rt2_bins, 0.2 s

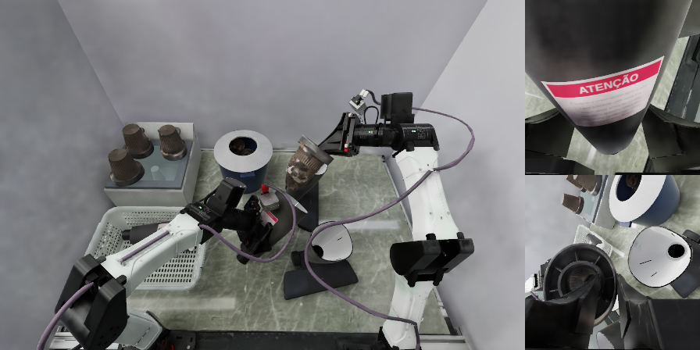R 457 -118 361, 40 81 -42, 38 -56 -73, 24. L 273 33 165, 18 -77 -62, -88 -41 26, 82. Camera -60 33 867, 63 2 -78, 6 -100 2

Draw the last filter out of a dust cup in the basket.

0 147 156 133 123 102 111 255 123 136 122 129 130 132 135
